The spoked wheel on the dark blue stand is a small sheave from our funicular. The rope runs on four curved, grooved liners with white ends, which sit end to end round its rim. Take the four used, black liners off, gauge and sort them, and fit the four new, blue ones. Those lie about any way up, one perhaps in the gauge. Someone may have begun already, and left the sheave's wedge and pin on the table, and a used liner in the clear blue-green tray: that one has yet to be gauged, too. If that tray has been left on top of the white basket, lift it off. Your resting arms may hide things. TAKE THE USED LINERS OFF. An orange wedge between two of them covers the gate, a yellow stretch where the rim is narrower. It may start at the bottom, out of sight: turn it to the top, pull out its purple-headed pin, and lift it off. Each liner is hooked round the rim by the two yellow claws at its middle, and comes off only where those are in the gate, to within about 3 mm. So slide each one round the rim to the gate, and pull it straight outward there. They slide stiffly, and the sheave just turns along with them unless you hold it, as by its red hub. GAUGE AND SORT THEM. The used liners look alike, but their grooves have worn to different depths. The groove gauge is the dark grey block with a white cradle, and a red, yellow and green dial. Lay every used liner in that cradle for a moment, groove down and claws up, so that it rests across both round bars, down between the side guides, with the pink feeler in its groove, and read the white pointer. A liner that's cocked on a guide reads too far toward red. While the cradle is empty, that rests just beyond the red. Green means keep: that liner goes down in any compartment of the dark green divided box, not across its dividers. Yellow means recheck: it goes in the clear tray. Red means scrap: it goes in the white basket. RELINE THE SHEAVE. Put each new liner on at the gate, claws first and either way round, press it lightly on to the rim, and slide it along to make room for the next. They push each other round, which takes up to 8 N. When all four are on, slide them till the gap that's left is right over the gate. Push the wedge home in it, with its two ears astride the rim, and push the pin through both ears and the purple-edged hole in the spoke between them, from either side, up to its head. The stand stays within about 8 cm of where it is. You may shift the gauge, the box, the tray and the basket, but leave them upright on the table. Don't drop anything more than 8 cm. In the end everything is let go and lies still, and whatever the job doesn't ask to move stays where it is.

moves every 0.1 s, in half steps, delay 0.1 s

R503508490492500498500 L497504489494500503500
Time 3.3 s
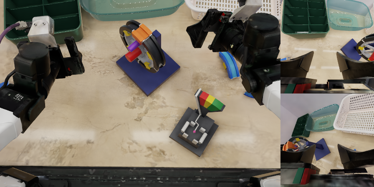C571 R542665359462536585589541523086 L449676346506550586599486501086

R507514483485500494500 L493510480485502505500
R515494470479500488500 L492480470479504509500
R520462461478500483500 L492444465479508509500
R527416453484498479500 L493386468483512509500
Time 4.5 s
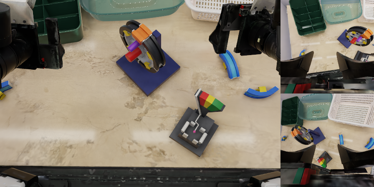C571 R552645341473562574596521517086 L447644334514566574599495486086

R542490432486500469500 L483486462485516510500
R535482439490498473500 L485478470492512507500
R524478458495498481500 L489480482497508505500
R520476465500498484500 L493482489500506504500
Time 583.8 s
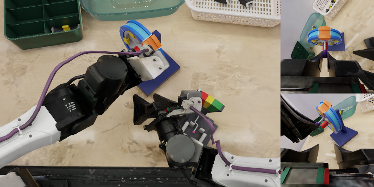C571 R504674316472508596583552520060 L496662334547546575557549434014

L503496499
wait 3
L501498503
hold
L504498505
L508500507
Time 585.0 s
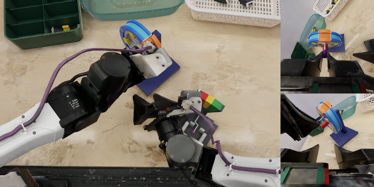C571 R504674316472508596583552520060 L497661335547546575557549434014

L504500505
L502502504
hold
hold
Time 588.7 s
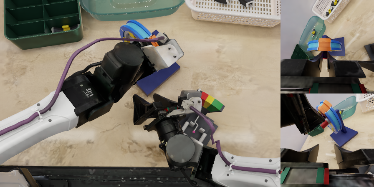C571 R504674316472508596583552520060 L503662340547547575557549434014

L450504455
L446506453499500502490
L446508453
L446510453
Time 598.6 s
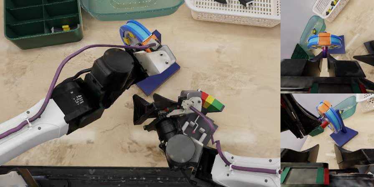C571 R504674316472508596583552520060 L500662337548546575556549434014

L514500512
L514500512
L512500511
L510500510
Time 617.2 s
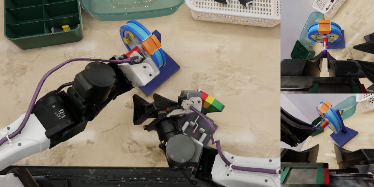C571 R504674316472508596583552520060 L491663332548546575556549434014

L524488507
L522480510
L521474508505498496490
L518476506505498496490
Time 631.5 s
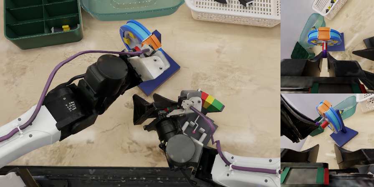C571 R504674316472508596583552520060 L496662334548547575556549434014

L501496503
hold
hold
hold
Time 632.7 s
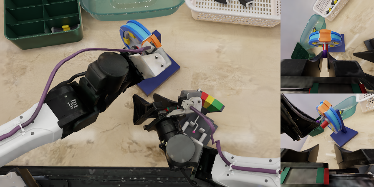C571 R504674316471508596583552520060 L497661335548545575557549434014

L506502506
L502502504
hold
hold
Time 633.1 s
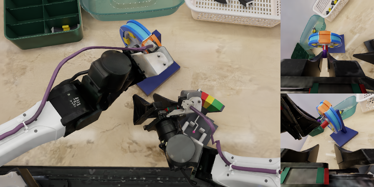C571 R504674316471508596583552520060 L498661336548546575557549434014

hold
L501502503
L502500504
L508500509
L513498514
L516500516
L514500515
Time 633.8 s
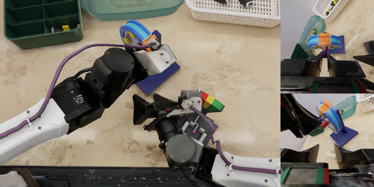C571 R504674316471508596583552520060 L500661338548546575556549433014

L514500512
L512500511
L513500514
L511500513
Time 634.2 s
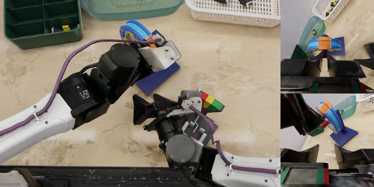C571 R504674316471508596583552520060 L502661340548546574556549433014

L508500509
L507500508
L507500508
L507500508
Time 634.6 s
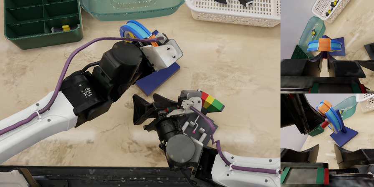C571 R504674316471508596583552520060 L503662340548547574556549433014

L507500508
L507500508
L507500508
L507500508
L507500508
L507500508
L507500508
L507500508
L507500508
L507500508
L507500508
L506500506
L502500504
L494502494
L484502484
L474502473500500500490
L462504462
L453504454
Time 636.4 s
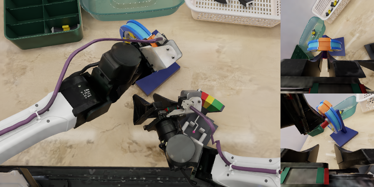C571 R504674316471508596583552520060 L502661339548546574556549433014

L447506451
L447506451498498503490
L447510451497498505490
L459516460496498507490
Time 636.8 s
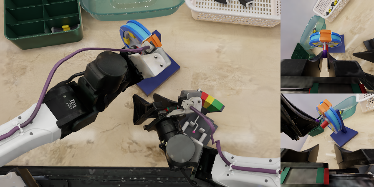C571 R504674316471508596583552520060 L497660335549544575557549434014

L460522461496500507490
L462528462495500509490
L465532464494500510490
L475528476496500507490
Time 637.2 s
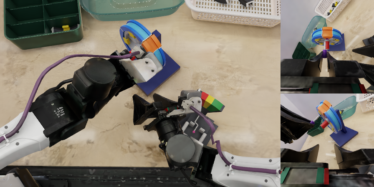C571 R504674316471508596583552520060 L493658332550542576558549435014

L484528488496500507490
L484534491496500507490
L489534496496500507490
L492538498493500508490
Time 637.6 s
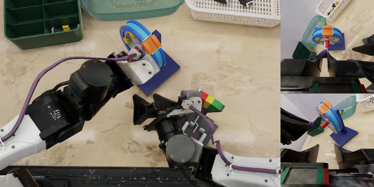C571 R504674316471508596583552520060 L492658331550542576558549435014

L493542500493498508490
L493542500493498508490
L492534498494498506490
L491528495494500506490
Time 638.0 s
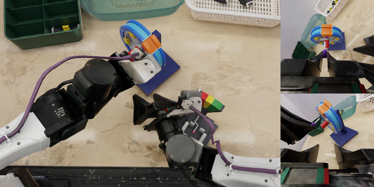C571 R504674316471508596583552520060 L493660333549543576557549435014

L490526494495500504490
L491526492495500504490
L489524491497500505490
L489524491497500505490
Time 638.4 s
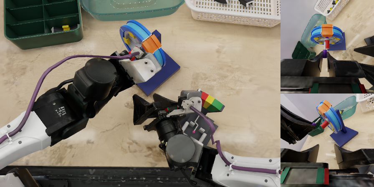C571 R504674316471508596583552520060 L493661333549544576558549435014

L490526490494500506490
L490524490494500506490
L493516492
L492512493
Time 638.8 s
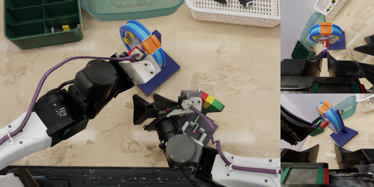C571 R504674316471508596583552520060 L492662333548545575557550434014

L494508494
L496504495
L498502496
hold
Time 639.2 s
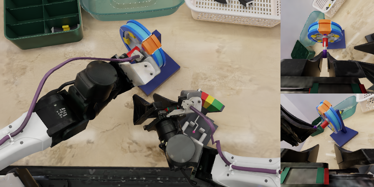C571 R504674316471508596583552520060 L491664332547546575556550434014

hold
L501496498
L500494500
L500494500
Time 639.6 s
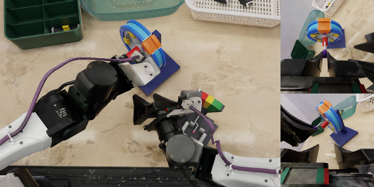C571 R504674316471508596583552520060 L491664332547547575556550434014

L502496501
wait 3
L503498499
L505498499
L509494501
L512492503
L518488506
L524484507
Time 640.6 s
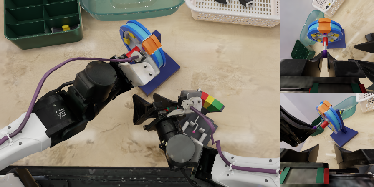C571 R504674316471508596583552520060 L491664332547547575556550434014

L524484507
L520486505
L512490503
L510492503
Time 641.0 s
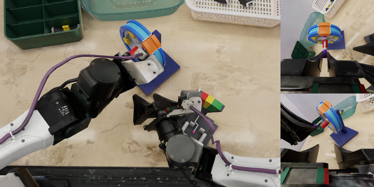C571 R504674316471508596583552520060 L493662332548547574555550433014

L510492503
L510494503
L510492503
L508494502
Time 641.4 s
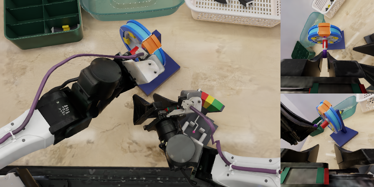C571 R504674316471508596583552520060 L493662333548547574555550433014

L503496502
hold
hold
hold
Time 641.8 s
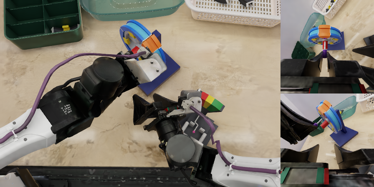C571 R504674316471508596583552520060 L494662333547546575556549434014

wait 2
L502500501503500499490
hold
L504500505
L507500508
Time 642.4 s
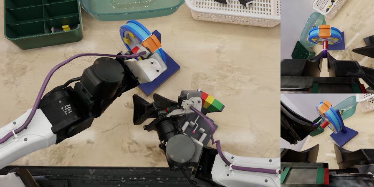C571 R504674316471508596583552520060 L494662333547546575556550434014

L509500512
L510494515
L508488514
L507484511505500496490
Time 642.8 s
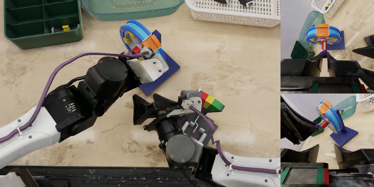C571 R504674316471508596583552521060 L495664333546548574556550433014

L504486509503500495490
L504486509
L502488508
L502490508
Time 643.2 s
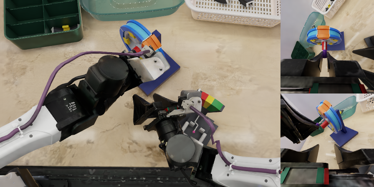C571 R504674316471508596583552521060 L496663334546548575556550434014

L503492506
L504492505
L502494504
L501496503
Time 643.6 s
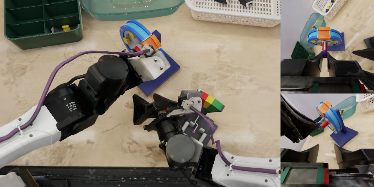C571 R504674316471508596583552521060 L496662334547547575556550434014

hold
hold
hold
hold
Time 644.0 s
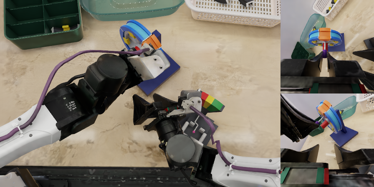C571 R504674316471508596583552521060 L496661334547546575557549434014

hold
L500502500
L500500500
L503500502
L506500506
L509500508
L512500511
L510500510
L508500509
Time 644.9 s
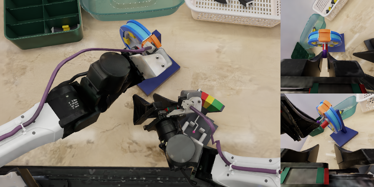C571 R504674316471508596583552521060 L497662336547546575557549434014

L504500505
hold
hold
hold
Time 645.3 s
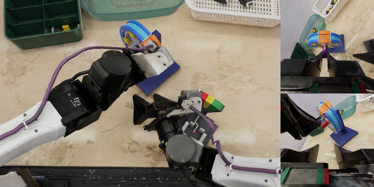C571 R504674316471508596583552521060 L498662336548546575557549434014

L503500502
L504498505
L511498509
L514498512
L517500514
L514500515
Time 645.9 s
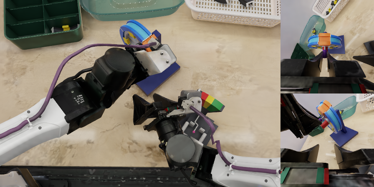C571 R504674316471508596583552521060 L500661338548546575557549434014

L515500513
L514500512
L513500514
L511500513
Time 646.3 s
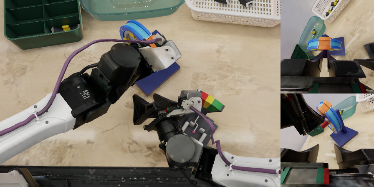C571 R504674316471508596583552521060 L502662340548546575557549434014

L508500509
L507500508
L507500508
L507500508
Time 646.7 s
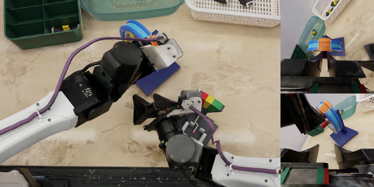C571 R504674316471508596583552521060 L503662340547547575556549433014

L507500508
L507500508
L507500508
L507500508
L507500508
L507500508
L507500508
L507500508
L507500508
L507500508
L508500507
L506500506503500499526
L504502505500500500526
L501502503500500500524
L495498497
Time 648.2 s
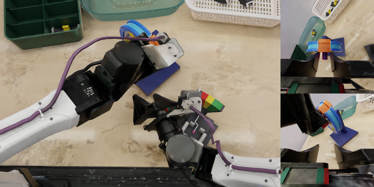C571 R504674316471508596583552521060 L504662341547547575556549433039

L487496486499500502500
L482496476498498503500
L472490461
L462486450497498505500
L453488445497498505500
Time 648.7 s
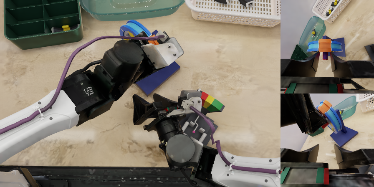C571 R504674316471508596583552521060 L503661341547546575557549434040

L462504450493498508500
L462512446492498509500
L461514440492500509500
L463514444493500508500
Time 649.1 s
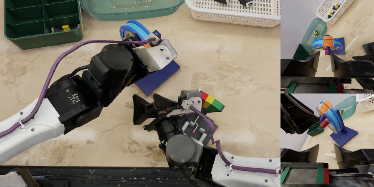C571 R504674316471508596583552521060 L500655336548544576558549435040

L465508452495500504500
L475514467495498504500
L480530475493498508500
L484536477490498510500
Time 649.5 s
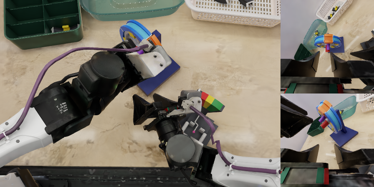C571 R504674316471508596583552521060 L497652332550542576558549435040

L484536477491498508500
L484532477492498509500
L485530478492498509500
L486526480493498508500
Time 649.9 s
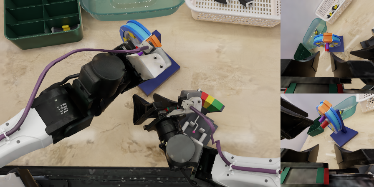C571 R504674316471508596583552521060 L497654332549544575557549434040

L486516488495498504500
L491506495
L497500498
hold
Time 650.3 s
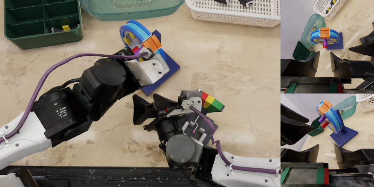C571 R504674316471508596583552521060 L495656329547547574556549433040

hold
hold
hold
hold
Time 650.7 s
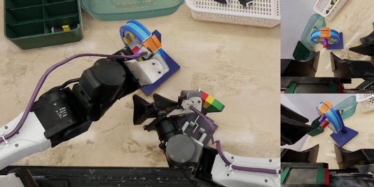C571 R504674316471508596583552521060 L495656329547547575556549434040

hold
hold
hold
hold
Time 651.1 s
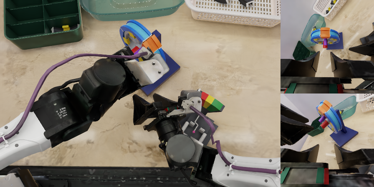C571 R504674316471508596583552521060 L495656329547547575556549434040

hold
hold
hold
hold
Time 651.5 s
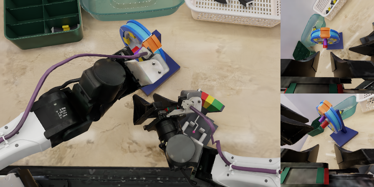C571 R504674316471508596583552521060 L495656329547547575556549434040

done
